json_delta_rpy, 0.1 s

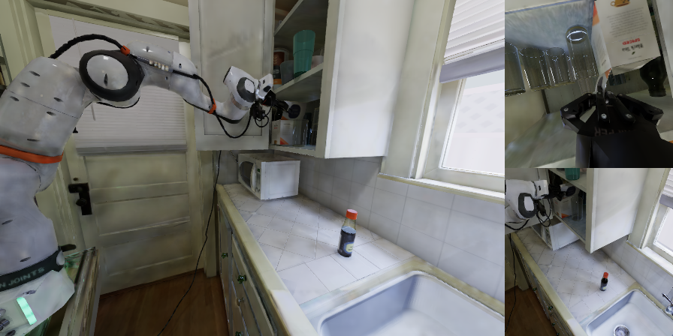R 892 -74 546, 92 -19 -33, 28 93 24, 5. Camera 216 -617 415, 62 76 -19, 78 -63 1

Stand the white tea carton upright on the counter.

{"arm": {"position": {"x": 0.1, "y": -0.4, "z": 3.3}, "grip": 0.00}}
